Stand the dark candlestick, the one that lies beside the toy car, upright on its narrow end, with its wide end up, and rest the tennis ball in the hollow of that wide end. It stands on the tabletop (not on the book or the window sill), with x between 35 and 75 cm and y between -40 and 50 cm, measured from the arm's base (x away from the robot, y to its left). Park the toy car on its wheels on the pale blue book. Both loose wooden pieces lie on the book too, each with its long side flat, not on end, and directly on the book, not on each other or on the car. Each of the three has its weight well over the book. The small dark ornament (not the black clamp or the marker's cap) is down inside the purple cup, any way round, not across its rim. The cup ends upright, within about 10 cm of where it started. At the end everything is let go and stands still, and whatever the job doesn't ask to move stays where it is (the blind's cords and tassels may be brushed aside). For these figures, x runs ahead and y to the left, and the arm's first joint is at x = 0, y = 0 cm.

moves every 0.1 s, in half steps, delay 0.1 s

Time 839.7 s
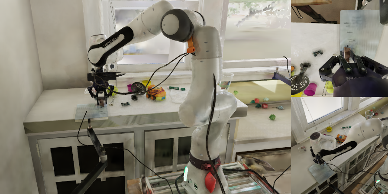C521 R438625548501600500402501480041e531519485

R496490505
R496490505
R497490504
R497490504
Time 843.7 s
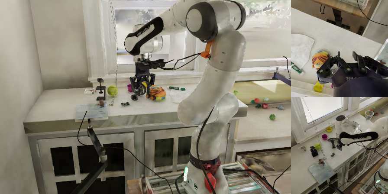C521 R494614553503600498414502449055e554512458

R576504501504482507500
R588504501504480507500
R575504504506484506500
R580502503505484504500
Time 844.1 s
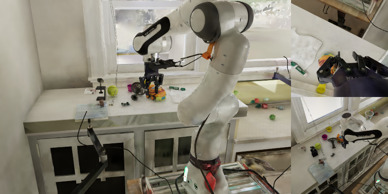C521 R505614553501600497418500443055e557512454

R584502503506482503500
R597502505505480502500
R580502503505484502500
R583502501505484502500
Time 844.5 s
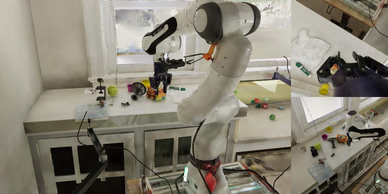C521 R517614555500600497422499438055e560512451

R586502502505482502500
R598502502505480502500
R579500502505484502500
R581500501504484500500
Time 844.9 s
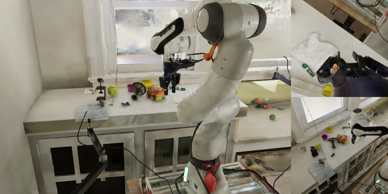C521 R529614556500600498426499432055e563513448

R582500500504482500500
R594500500504480500500
R580500499504484500500
R582500500503484501500
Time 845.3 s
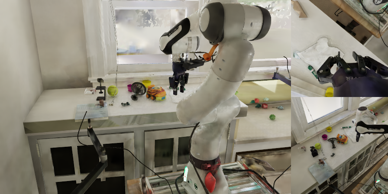C521 R541614557500600498431499427055e565514445

R584500499503482501500
R594500500504480500500
R576500501504484500500
R579498502504482500500
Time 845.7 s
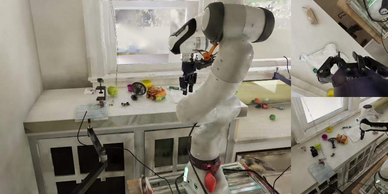C521 R553614557500600498436499423055e566514444

R582498502504482500500
R592498504504480500500
R576496505505484502500
R578496509505482502500
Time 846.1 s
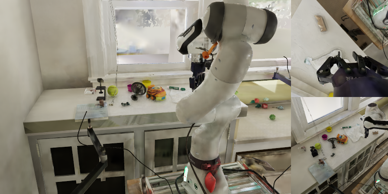C521 R565615557500600498442498418055e567514444

R582496511504482500500
R595496513504480500500
R579498513504484500500
R582502516504482500500
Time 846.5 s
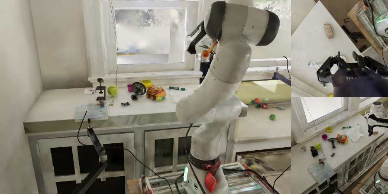C521 R577614557499600498448498414055e568515443

R586508518503482498500
R594510521503480498500
R582510523503484498500
R573516523505484497500
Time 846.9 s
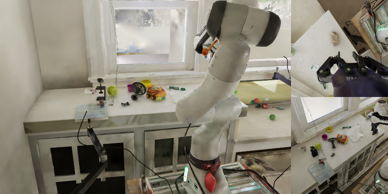C521 R588615556498600498455497411055e570515445

R562522525504486495500
R555524524506486494500
R549524523507488496500
R545520523507490496500
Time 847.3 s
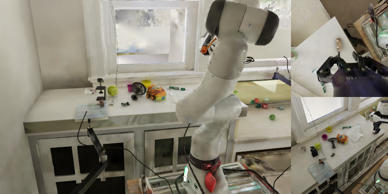C521 R595618557498600497459497409055e570514448

R540516521507490496500
R537512521505492497500
R534510520505492497500
R532510521507492496500
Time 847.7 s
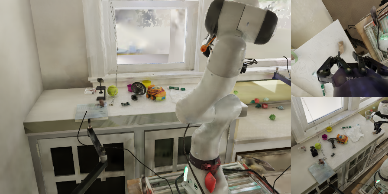C521 R599620558499600497462497407055e570514450

R531510522507492496500
R525508520507494496500
R521506518507496496500
R517504518507496496500
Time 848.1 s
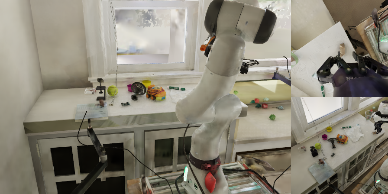C521 R602621558499600497464497407055e570513452

R514502517508496498500
R514500517508496498500
R514500517508496498500
R511502512
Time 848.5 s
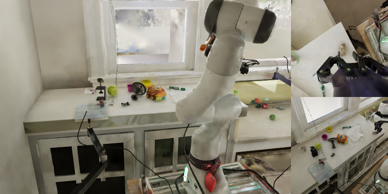C521 R602621559499600498464498407055e570513452

R507502508
R502502503
hold
hold
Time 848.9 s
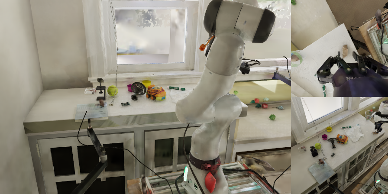C521 R604621560500600500465500406055e570513453

R496500500
R496500500
R496500500
R496500500
R497500499
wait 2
R497516499
R500532500498498501500
R501536502
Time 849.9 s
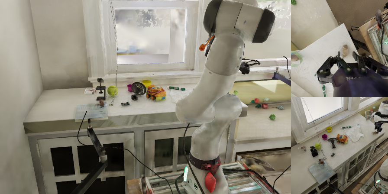C521 R604622560500600500466501406055e569513454

R502536503
R505528504
R505520504
R505512502
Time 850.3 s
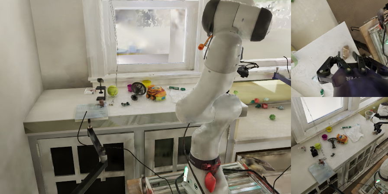C521 R604627560501600499466500406055e569513456

R503508501
R503506501502498503460
R503504501502498503460
R503502501501498502460
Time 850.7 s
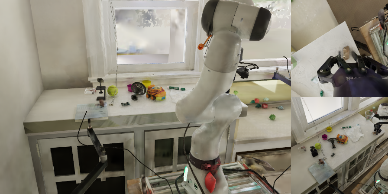C521 R604628560501600499467500406046e569513458

R501502502501500502460
R501502502501500502469
R500502500501500502478
R498502501501500502479
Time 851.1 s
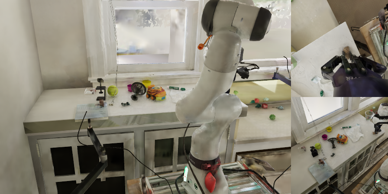C521 R605628560501600500467500406022e569513458

R498502501501500502479
hold
hold
hold
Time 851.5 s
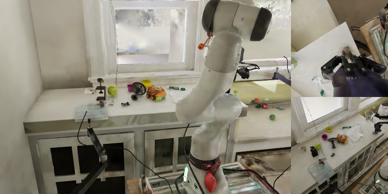C521 R605628561500600500467500406022e569513457

hold
R497482499
R497460499
R497434499
R496408497
R494418494
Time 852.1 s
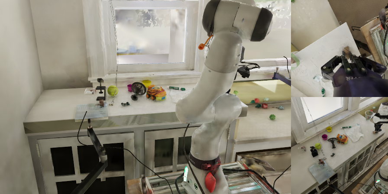C521 R605625561500600501467501406022e569513456

R493438492
R494462490
R496476489
R499482489
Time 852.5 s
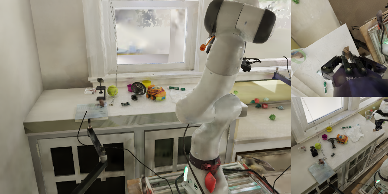C521 R604618562499600502468501405022e570513453

R503488494
R506494494
R509498495
R507500496
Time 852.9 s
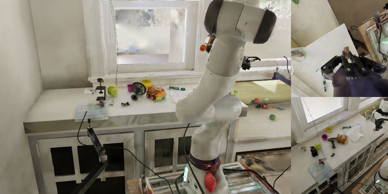C521 R604616561499600500467500405022e570513452

R503502498
hold
hold
hold
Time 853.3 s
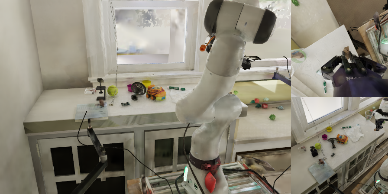C521 R605616561500600500467500406022e569513451

R472480495500506500490
R444456490500512500490
R420450485500516500490
R408452483502518499490
R408462478503518501490
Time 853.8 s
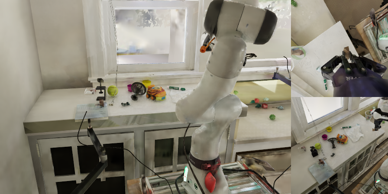C521 R597611560500600499461499408022e569514448

R428480478503514501490
R427490477502514503490
R420498476502516503490
R407500477500516504490
